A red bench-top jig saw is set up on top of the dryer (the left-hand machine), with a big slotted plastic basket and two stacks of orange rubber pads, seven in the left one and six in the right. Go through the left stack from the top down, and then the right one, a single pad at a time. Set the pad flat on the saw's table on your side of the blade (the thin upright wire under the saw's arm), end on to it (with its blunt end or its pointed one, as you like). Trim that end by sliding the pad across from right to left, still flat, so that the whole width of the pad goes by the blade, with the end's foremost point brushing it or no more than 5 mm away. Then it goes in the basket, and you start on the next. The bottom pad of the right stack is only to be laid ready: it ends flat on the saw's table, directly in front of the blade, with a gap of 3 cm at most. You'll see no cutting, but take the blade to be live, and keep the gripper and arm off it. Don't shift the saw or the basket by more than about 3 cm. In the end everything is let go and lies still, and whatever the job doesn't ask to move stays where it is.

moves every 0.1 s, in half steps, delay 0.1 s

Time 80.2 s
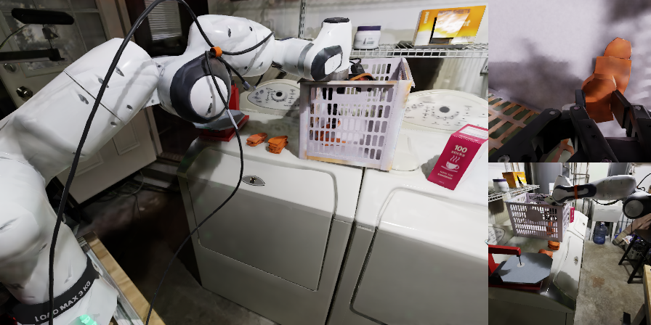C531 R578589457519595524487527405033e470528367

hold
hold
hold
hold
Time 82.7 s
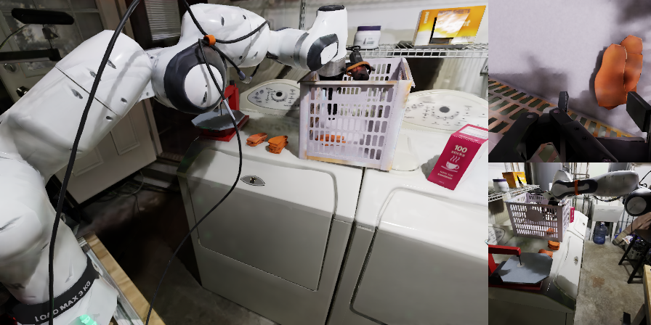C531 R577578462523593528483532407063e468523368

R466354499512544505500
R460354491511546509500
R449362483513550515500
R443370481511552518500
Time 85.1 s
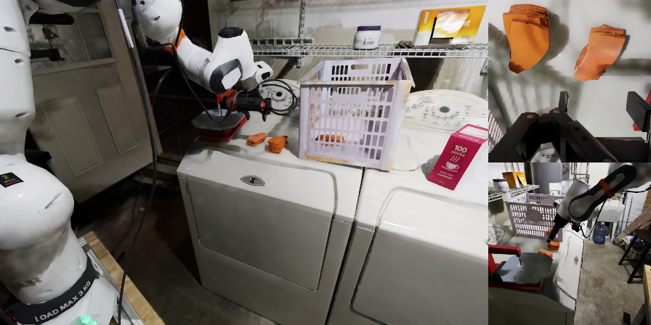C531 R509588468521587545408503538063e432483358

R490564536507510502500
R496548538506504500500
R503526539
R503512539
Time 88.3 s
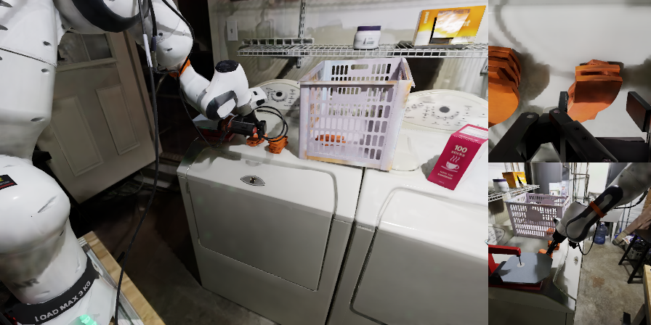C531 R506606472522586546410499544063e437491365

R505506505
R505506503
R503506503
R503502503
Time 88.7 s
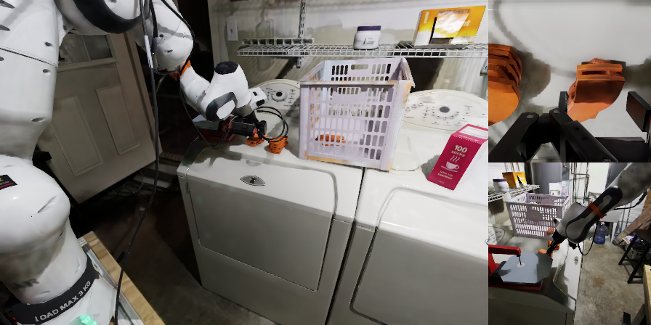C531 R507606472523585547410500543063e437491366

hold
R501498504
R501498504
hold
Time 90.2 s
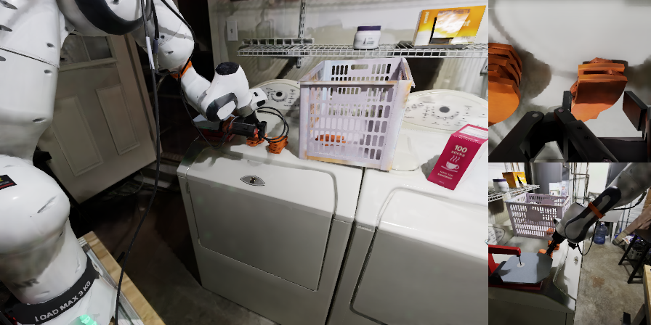C531 R507606473523585547410500543056e438492366

hold
hold
hold
R500498500500502500460
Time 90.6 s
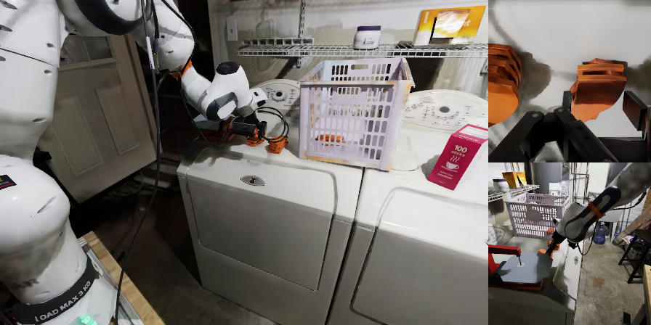C531 R507606473522586547410500543056e438492366

R500498500500502500460
R500498500500502500460
R500498500500502500460
R500498500500502500460
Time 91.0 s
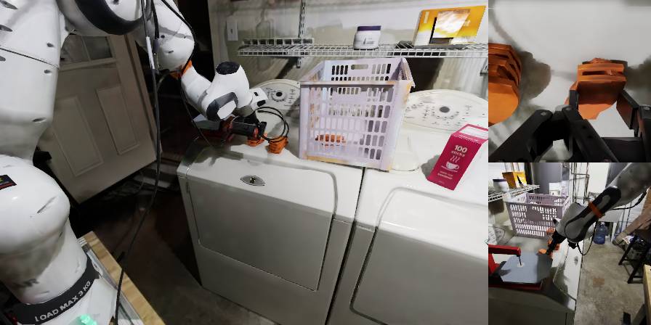C531 R507606473522586547410500543044e438492366

R500498500500502500460
hold
hold
hold
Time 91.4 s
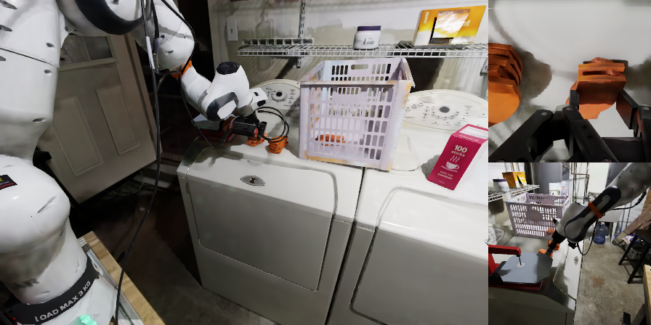C531 R507606473522586547410500544044e438492366

hold
R498488499
R499476498
R499444498
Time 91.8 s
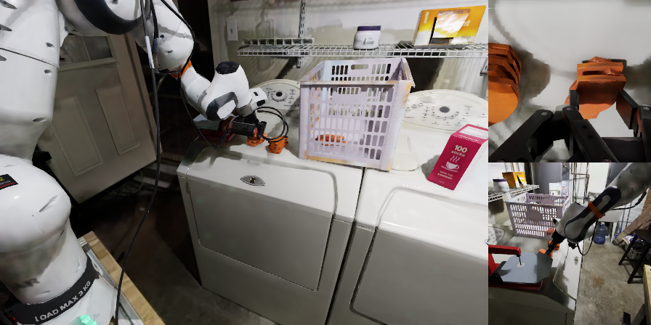C531 R507606473523585547410500544044e437491366

R497412497
R487374499500496500490
R476350503499492498490
R431380522499480498490
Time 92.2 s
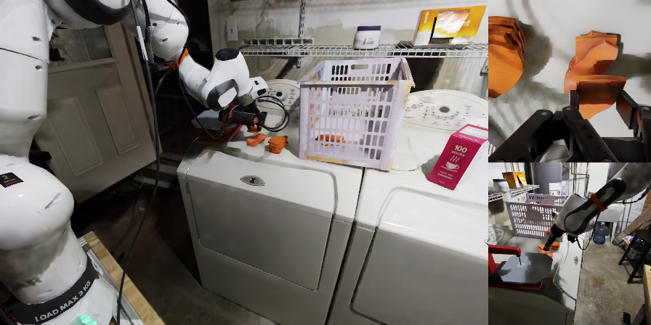C531 R507594475523585547410499544044e434488364

R393422541498472499490
R363470558498464499490
R351502568498460499490
R371532560497462497490
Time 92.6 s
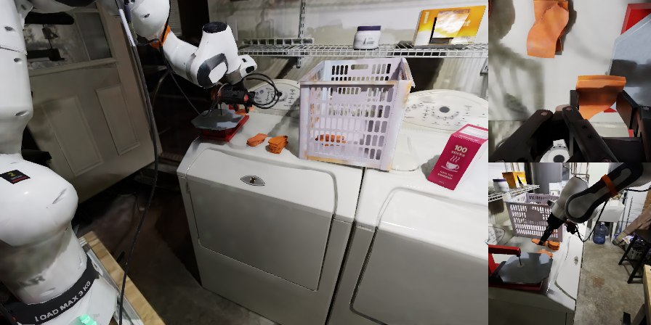C531 R493581482516585550406498533044e428483359

R399548548497466497490
R442556529499476496490
R474556518499486496490
R497538511503492495490
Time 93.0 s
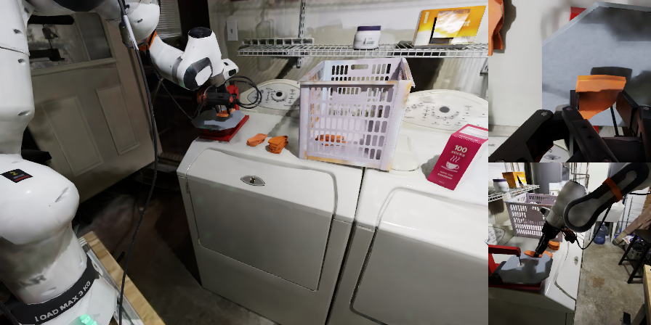C531 R476586489508586550402498519044e426484361

R507522509503494495490
R509508510505494495490
R507502510505496495490
R507500510505496496490
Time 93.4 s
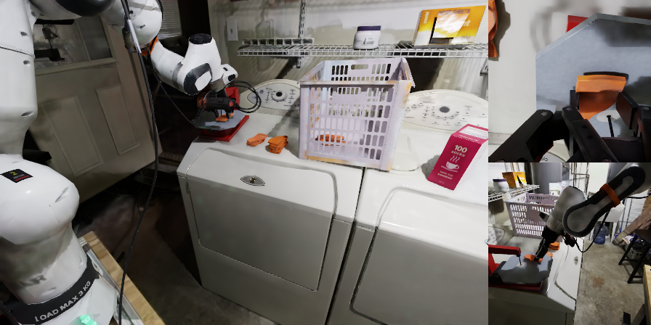C531 R475589489508587549402498518044e427485363

R507502509505496496490
R506504507503496497490
R505504505
R503504503
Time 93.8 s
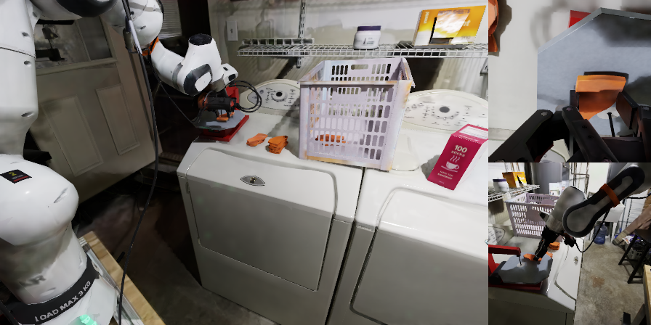C531 R476589489508586551401500517044e427485363

hold
hold
hold
hold
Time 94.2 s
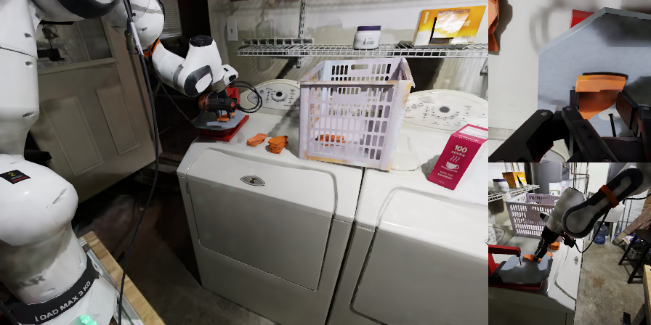C531 R476590490508586551401500516044e427486363

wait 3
R495502491
R493506483
R493506483
R491506484
R492504486
R492504488
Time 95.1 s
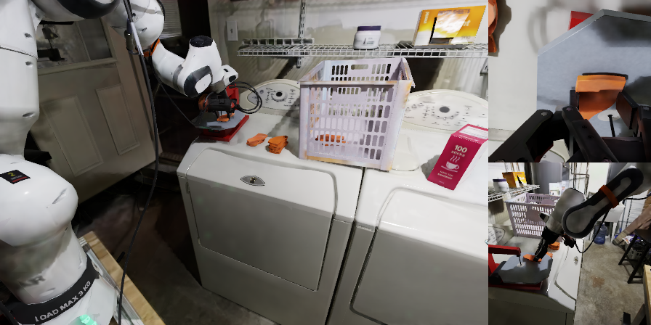C531 R476590490508586551401499516044e427486363

R492504488
R492504488
R492504488
R492504488
R493504490
R493502490
R493500491
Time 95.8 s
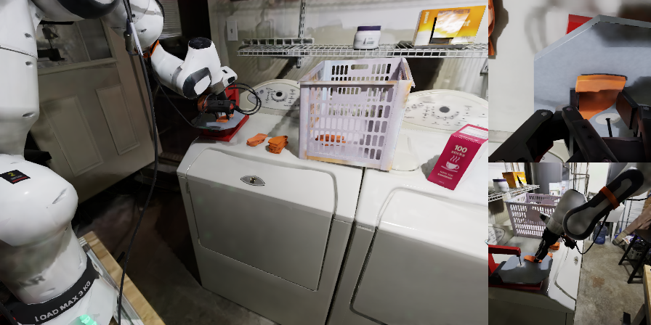C531 R475591489508586551401500516044e427486363

R494498493
R495496495
R495496495
R495496497
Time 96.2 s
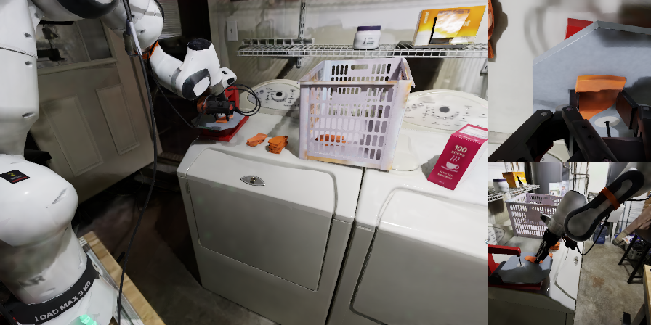C531 R474592489508586551401500516044e427486363

R496498499
R496502499
R496504501
R490506503500498500490
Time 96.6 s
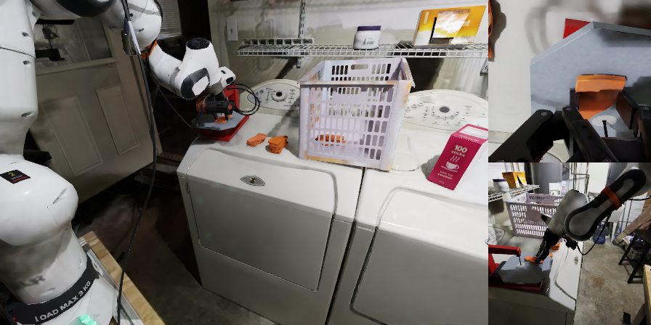C531 R474591488508586551401500516044e427485363

R485506506
R480506510
R476504511502496499490
R476504511
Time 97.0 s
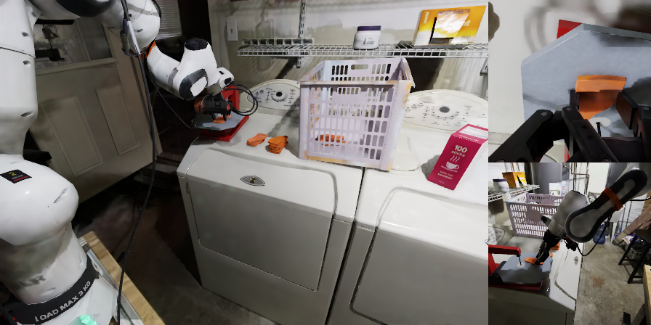C531 R472592488508586551401500515044e426485363

R476504511
R478504510500496500490
R476504511
R476504509
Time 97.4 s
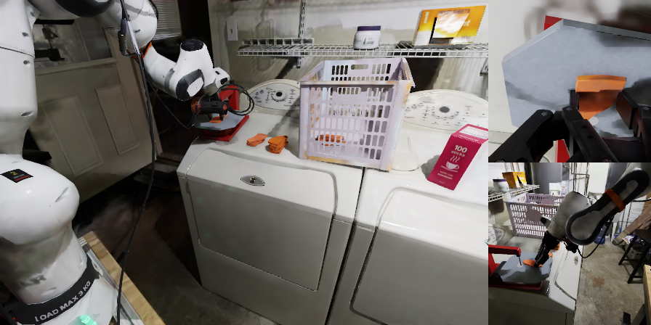C531 R468592490507585552401500513044e426485363

R476504509500496500490
R476504509
R476504511
R476504511498498501490
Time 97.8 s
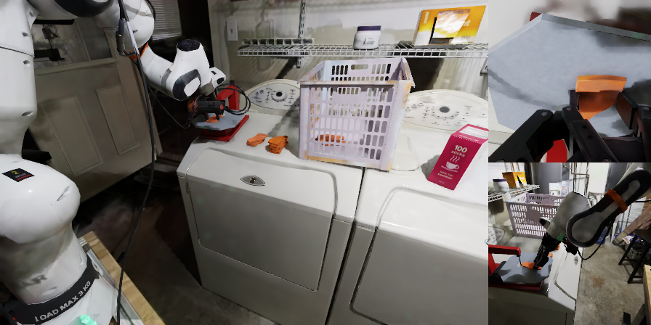C531 R464592491506585552401500511044e425485363

R476504511
R478504510498498501490
R478504510
R486504508
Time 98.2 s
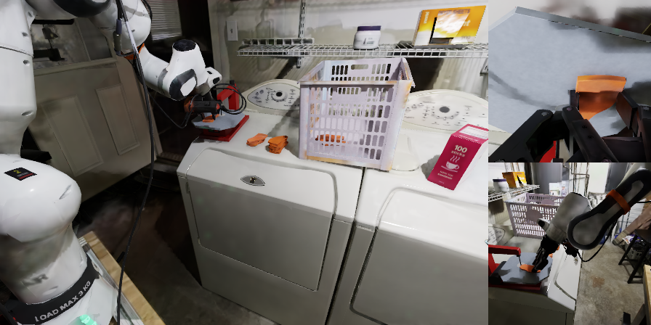C531 R459592493504585552400500508044e423485364

R490504507
R495494497
R498484486
R505464467496500499490
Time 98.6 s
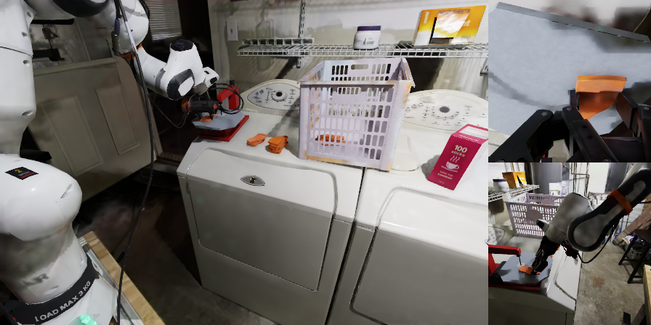C531 R457592493504585553400500508044e423485363

R510450449493498498490
R532434429488496495490
R550422413486492494490
R577410407481490491490
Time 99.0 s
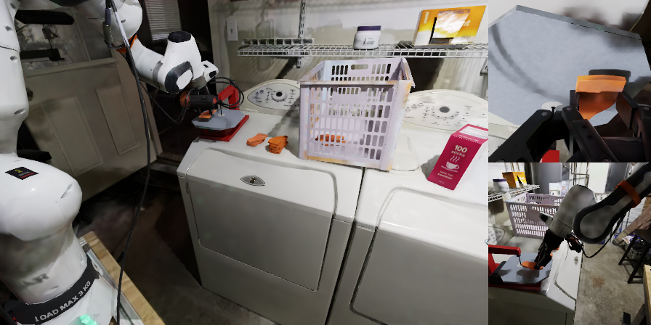C531 R458584488504585552400501507044e421481358

R596404406478486488490
R616396413477482484490
R632392423476480482490
R646388437476476480490
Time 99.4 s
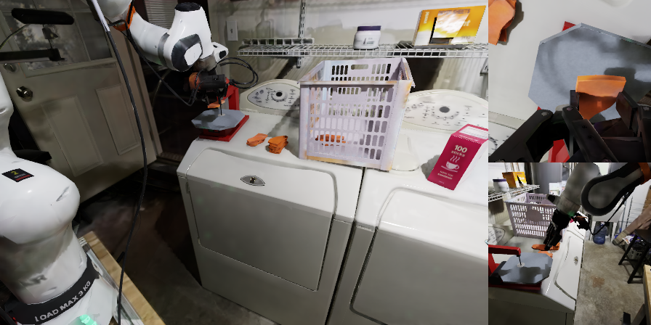C531 R471570476506589545400507500044e421476347

R658388449475474478490
R669392460474474476490
R678394468474472474490
R685402476475472472490
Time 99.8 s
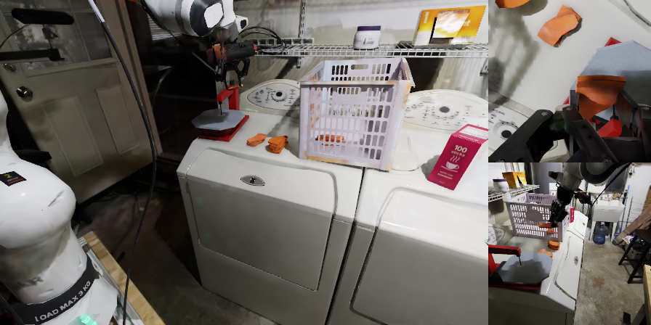C531 R492552466510592538402516487044e423474342

R693410484475470470490
R700422493475470470490
R703430498475468470490
R704442502477468469490
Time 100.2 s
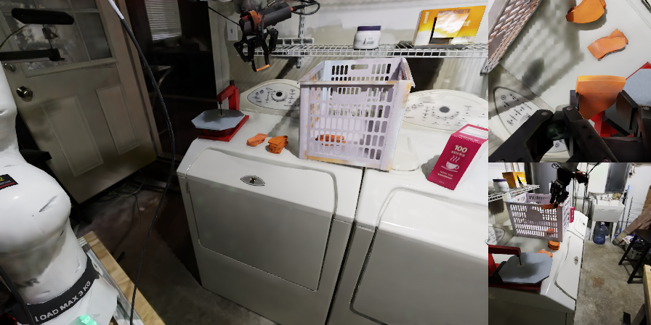C531 R516536460518593532408528471044e429477346

R705452504477468469490
R697470506479466469490
R691484506479466469490
R677508508481464470490
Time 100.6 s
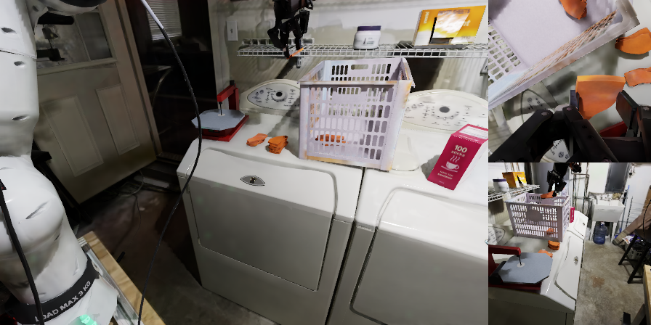C531 R541527458526592530420538454044e440485355

R665526509482464472490
R641554514482462474490
R621574517485460477490
R595602521484456482490
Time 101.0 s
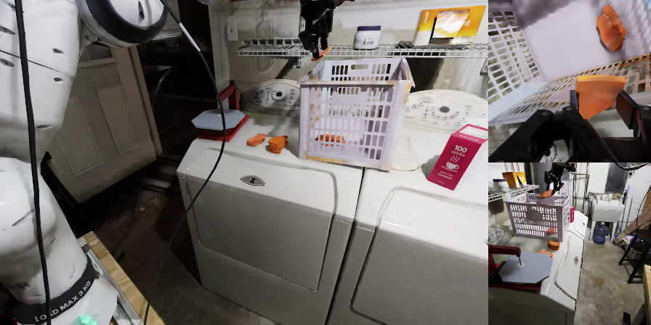C531 R562530458532590529435543437044e452497361

R582618524485454484490
R563636526484454488490
R551648525483452492490
R540658518482454495490
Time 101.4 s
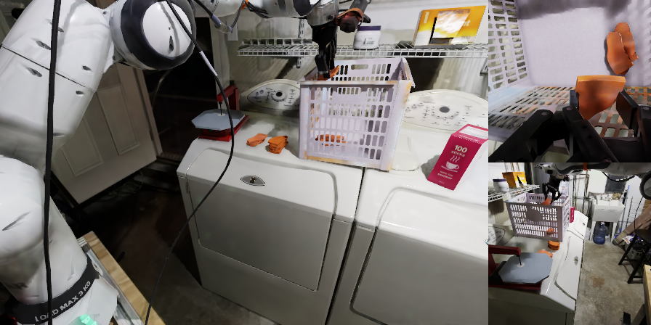C531 R570547460531591528455540420044e459506365

R536660510482454497490
R535654500483458499490
R533646491483460499490
R534624482485468500490
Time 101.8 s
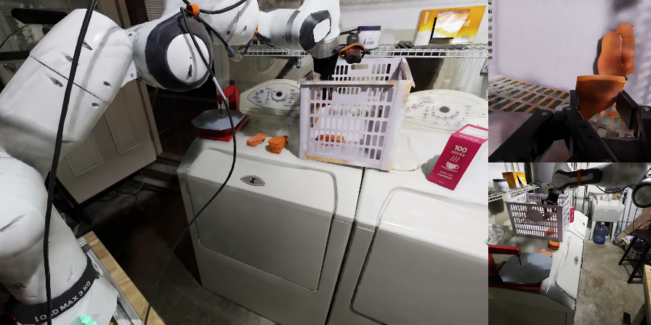C531 R572567461525593526473532409044e463514367

R535606476488472501490e545580498
R532576474492480502490e540568493
R530556473495486504490
R526534476497494503490
